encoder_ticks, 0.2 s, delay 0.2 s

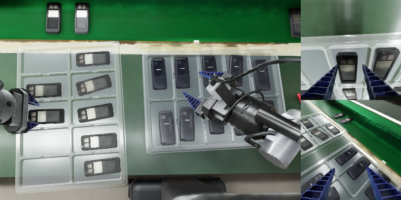R joints -6 -28 43 -123 -12 43 -91, 331 30 126, 58 63 -52, 77 -63 9, 73. L joints -20 78 -45 -64 109 56 21, 258 500 23, 1 -17 -99, 100 3 0, 57. Camera 144 196 862, 18 -6 -98, -1 -100 6
1984,1726,2532,651,1913,2539,1016,73,1825,2930,1531,1322,3284,2684,2288,57

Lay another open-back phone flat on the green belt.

1984,1726,2532,651,1913,2539,1016,74,1835,2942,1530,1303,3284,2673,2283,56
